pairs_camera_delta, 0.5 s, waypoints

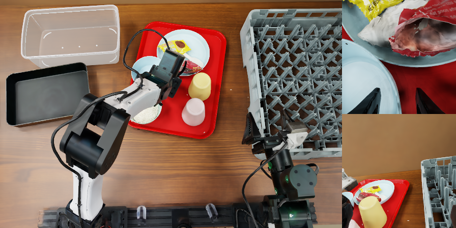R 246 5 742, -15 -93 33, 97 -8 24, 94. L -21 -119 966, 5 -24 97, 90 44 6, 34. Camera 914, 0 -32 -95

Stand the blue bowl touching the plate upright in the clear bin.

R: position x=+0 y=+0 z=+0 | L: position x=+1 y=-3 z=-2 rotation rx=+0.4 ry=+0.0 rz=+0.0 grip=-29
